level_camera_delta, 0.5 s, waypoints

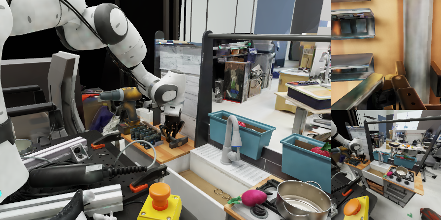R 26 497 1053, -8 98 16, 82 -3 58, 31. Camera 512, 0 31 95, 100 0 0

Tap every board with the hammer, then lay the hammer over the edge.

R496426495527507516470
